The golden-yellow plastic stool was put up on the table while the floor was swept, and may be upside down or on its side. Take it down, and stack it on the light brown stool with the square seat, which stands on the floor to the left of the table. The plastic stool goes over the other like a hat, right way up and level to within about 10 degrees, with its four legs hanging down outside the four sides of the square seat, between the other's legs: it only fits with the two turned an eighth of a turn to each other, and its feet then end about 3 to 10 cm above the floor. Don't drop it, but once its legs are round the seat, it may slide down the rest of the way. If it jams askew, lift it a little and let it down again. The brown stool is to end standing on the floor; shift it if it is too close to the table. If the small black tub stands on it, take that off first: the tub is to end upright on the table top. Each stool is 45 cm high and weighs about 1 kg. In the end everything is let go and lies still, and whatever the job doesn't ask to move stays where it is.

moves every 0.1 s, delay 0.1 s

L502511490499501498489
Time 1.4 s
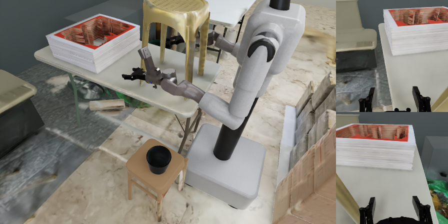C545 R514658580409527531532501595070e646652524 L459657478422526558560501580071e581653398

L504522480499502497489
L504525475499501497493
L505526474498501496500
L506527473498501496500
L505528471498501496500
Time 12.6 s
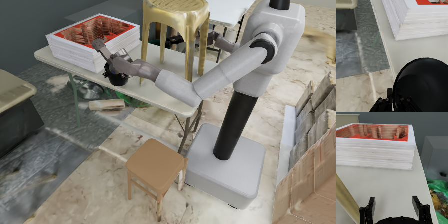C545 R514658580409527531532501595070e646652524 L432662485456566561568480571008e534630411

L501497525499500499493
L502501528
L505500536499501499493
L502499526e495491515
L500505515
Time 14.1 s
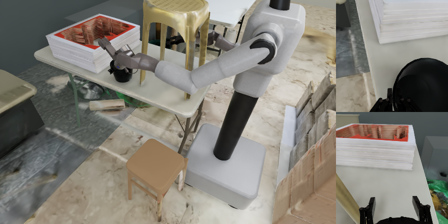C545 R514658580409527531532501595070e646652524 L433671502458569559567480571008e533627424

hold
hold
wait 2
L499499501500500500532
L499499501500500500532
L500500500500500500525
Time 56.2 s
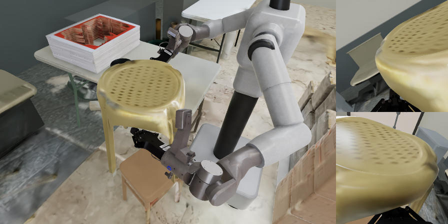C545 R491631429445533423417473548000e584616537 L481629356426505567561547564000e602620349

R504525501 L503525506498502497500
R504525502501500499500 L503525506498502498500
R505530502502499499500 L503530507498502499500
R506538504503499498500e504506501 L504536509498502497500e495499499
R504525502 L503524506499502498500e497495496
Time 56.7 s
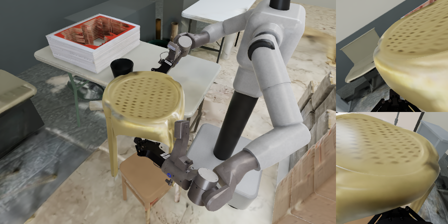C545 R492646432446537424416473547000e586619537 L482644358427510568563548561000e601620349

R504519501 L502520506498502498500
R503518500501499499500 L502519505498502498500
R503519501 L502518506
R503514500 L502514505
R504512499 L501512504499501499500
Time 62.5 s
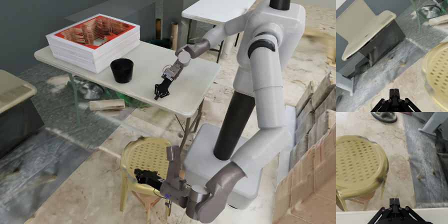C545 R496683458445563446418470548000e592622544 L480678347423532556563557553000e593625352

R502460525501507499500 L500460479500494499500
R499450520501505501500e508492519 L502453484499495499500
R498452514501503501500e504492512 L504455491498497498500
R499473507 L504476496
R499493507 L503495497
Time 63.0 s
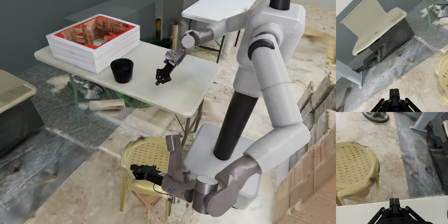C545 R496661463441563449421469553000e595619551 L479657342420532551559558557000e600619348

R500506507 L503506497
R500506506 L503506497
R500506506 L503506497
R500506506 L502504498
R500505505 L501503498
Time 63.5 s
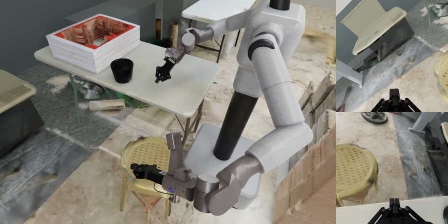C545 R496662464441563450421469553000e595619551 L479658342420533550559557557000e601618348

R501503503 L501502499
R501502502
hold
hold
hold
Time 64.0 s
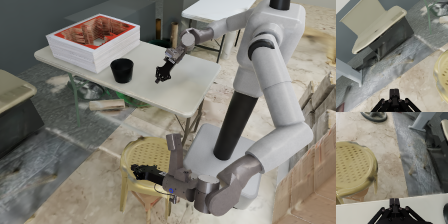C545 R496663465441564450421469554000e595619551 L480659342420533550559556558004e603619349

hold
L507510504507498498540
L514520507514496496540
L520528508517495494540
L520527509517494493540
L520528509517494493529
L520527511518494494516
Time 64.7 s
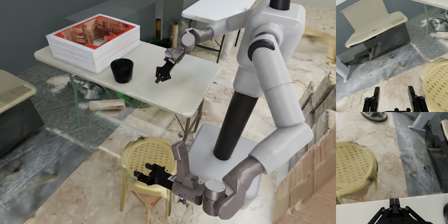C545 R496663465441564450421469554000e595619551 L490672346419527552558530576067e607624354

L519527510518494494500
L520528511517494493500
L519527511517493493500
L520527511518493493500
L520526512518493494500
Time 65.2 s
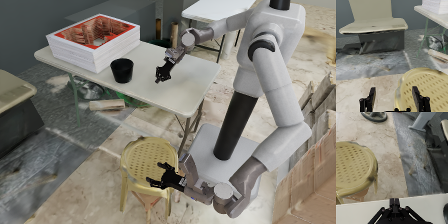C545 R496663465441564450421469554000e595619551 L499684351416521550551501586069e612629360

L520526512517493494500
L520527512517493493500
L520527512517493493500
L520526513517492493500
L520526513517492493500e509504512
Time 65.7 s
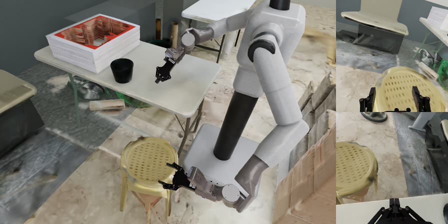C545 R496663465441564450421469554000e595619551 L509697356412517544538469587069e617634368

L520525513517492493500e507504511
L521527514516493492500
L522527514517492493500
L520526514517492493500
L519526515517492493500
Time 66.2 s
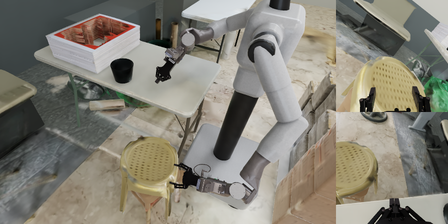C545 R496663465441564450421469554000e595619551 L520709363408517537520440577069e621636375

L519525515516492493500
L519525516516492493500e504503510
L518525516517492493500e503503508
L519526519517493492500
L518525519516492493500
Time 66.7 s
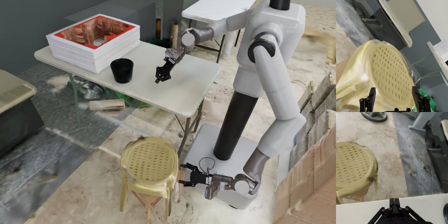C545 R496663465441564450421469554000e595619551 L530721370406519529501419558069e623639381

L515524520516491494500
L514525521517491494500
L511524524517491494500e498505511
L509523526516491494500e498505510
L507521530515493494500
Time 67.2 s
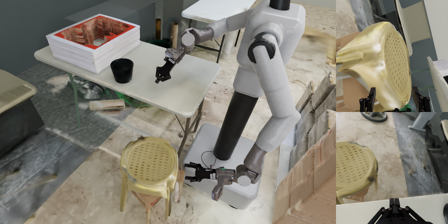C545 R496663465441564450421469554000e595619551 L536733380404522519485406531069e623642389

L504517526513493496500
L501513521511494497500
L500508512506497498500
L499505509504497499500
L499506509505496499500e496501497
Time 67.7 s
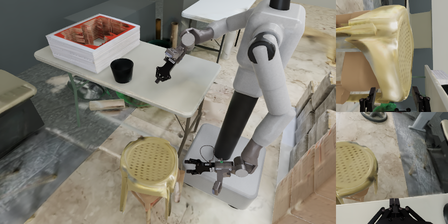C545 R496663465441564450421469554000e595619551 L538739389404525514478404515069e622644394

L499506511506496499500e496501496
L500506513504500498500
L499505508503499499500
L498503507503498500500
L498504507503498499500
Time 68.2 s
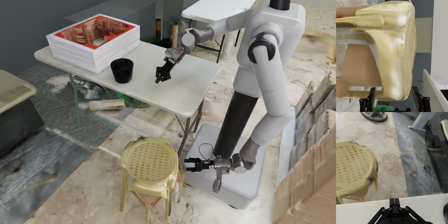C545 R496663465441564450421469554000e595619551 L538741393404525511475403507069e621644394

L499504507504498499500e498500497
L499502505503498500500e497500493
L499501505
L499500502
hold
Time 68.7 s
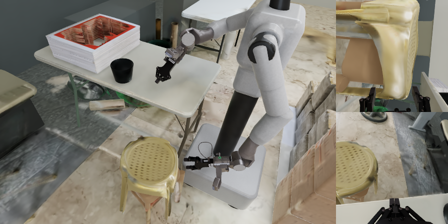C545 R496663465441564450421469554000e595619551 L538743396404526510474403502069e620645393

L498500499
L498500499
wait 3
L488501501
L478502502
L474501503
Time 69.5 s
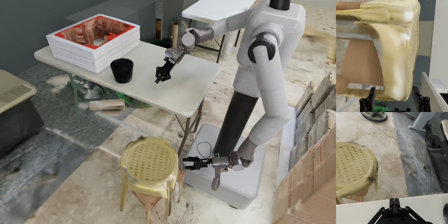C545 R496663465441564450421469554000e595619551 L534743396404526510474403503069e618645393

L479501502
L484502501e489503494
L488504500e489503493
L491504504
L492503504
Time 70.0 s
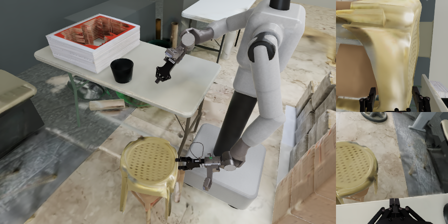C545 R496663465441564450421469554000e595619551 L526744396404525510475403503069e613647392

L492502502
L493502501
L493502501
L495502501
L497502501
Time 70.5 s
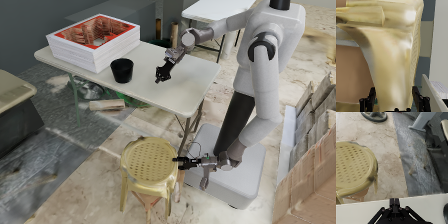C545 R496663465441564450421469554000e595619551 L523745397404525510475403503069e610648392

Le498499495
Le499499494
L501500503
L502500502
hold
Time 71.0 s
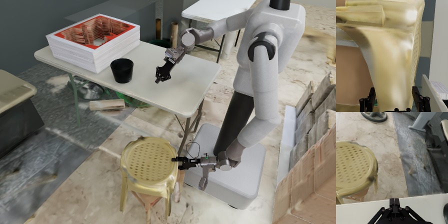C545 R496663465441564450421469554000e595619551 L522745397404525510475403503069e609649391

hold
hold
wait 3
L500500500500500499460
L500500500500500499460
L499498500500500501460
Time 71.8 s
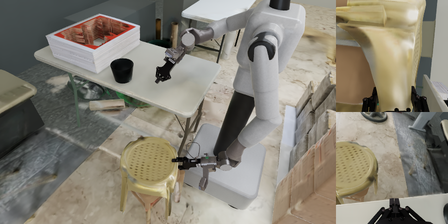C545 R496663465441564450421469554000e595619551 L523746397404527510473404503059e609648391

L499499500500500501460
L499499500500500500460
hold
hold
hold
